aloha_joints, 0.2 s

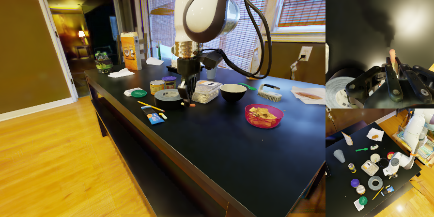R joints 9 28 2 -126 -4 154 -8, 539 115 75, -1 0 -100, -39 92 0, 12. Camera 170 510 324, 72 -54 -45, -62 -78 -6
[0.163, 0.492, 0.037, -2.193, -0.069, 2.688, -0.140, 0.14]

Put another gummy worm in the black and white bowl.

[0.117, 0.429, 0.027, -2.238, -0.055, 2.679, -0.156, 0.00]
